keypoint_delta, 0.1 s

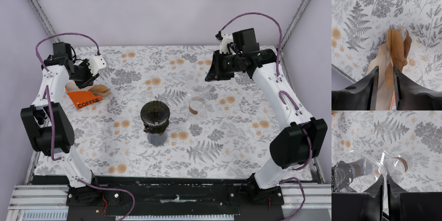R 145 706 537, -55 70 46, 84 43 33, 5. L -333 804 601, 36 80 48, 45 30 -84, 22. Camera 953, -2 87 49, 100 2 0

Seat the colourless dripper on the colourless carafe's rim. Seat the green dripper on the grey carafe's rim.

R510506492500497502491492500 L500500500498498504502501497
